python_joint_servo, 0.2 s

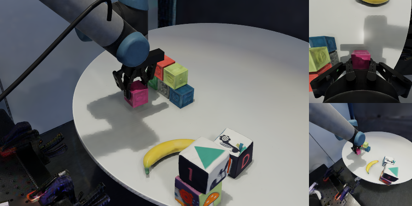R joints -185 -64 113 -138 -90 89, 551 86 68, -2 0 -100, -100 8 2, 45. Camera 40 -646 719, 49 62 -62, 78 -62 0
arm.servo_j([-3.231, -1.113, 1.970, -2.412, -1.570, 1.559])
arm.gripper.move(0.045)

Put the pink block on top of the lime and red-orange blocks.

arm.servo_j([-3.231, -1.125, 1.965, -2.405, -1.572, 1.559])
arm.gripper.move(0.005)
